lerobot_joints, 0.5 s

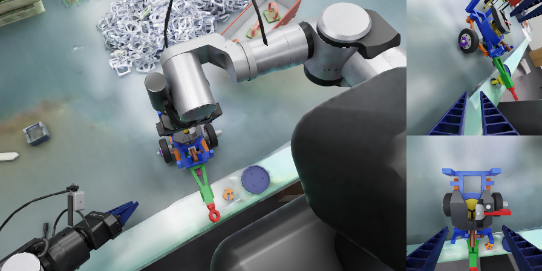R joints -93 -23 73 -83 -77 86 -1, 377 39 174, 17 -2 -98, -13 -99 -1, 91. L joints 5 43 11 -85 107 80 136, 285 256 101, 29 -83 -47, -49 -55 67, 23. Camera 92 151 918, 31 -17 -94, -48 -88 0
{"right_j1.pos": -93.0, "right_j2.pos": -23.2, "right_j3.pos": 72.6, "right_j4.pos": -83.3, "right_j5.pos": -77.0, "right_j6.pos": 85.9, "right_j7.pos": -0.7, "right_grip.pos": 88, "left_j1.pos": 5.2, "left_j2.pos": 43.4, "left_j3.pos": 10.5, "left_j4.pos": -85.4, "left_j5.pos": 107.2, "left_j6.pos": 79.9, "left_j7.pos": 136.2, "left_grip.pos": 22}

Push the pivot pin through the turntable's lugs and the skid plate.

{"right_j1.pos": -86.1, "right_j2.pos": -41.0, "right_j3.pos": 73.6, "right_j4.pos": -107.4, "right_j5.pos": -71.7, "right_j6.pos": 79.6, "right_j7.pos": -6.4, "right_grip.pos": 88, "left_j1.pos": 8.1, "left_j2.pos": 50.1, "left_j3.pos": 16.3, "left_j4.pos": -88.8, "left_j5.pos": 100.6, "left_j6.pos": 79.1, "left_j7.pos": 133.4, "left_grip.pos": 22}
